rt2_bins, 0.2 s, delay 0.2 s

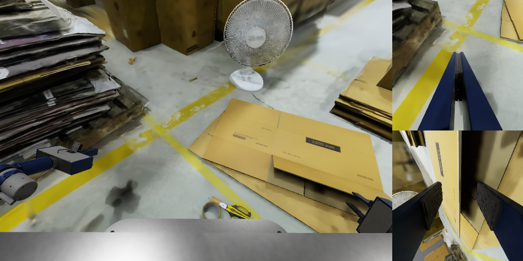R 408 -650 160, 83 -8 -54, -51 24 -82, 44. L 559 422 282, 70 -25 -67, -34 -94 -1, 0. Base. Camera 117 1 925, 66 0 -75, 0 -100 0

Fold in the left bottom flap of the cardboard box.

0 128 128 128 128 128 128 128 128 128 128 128 128 128 255 126 135 131
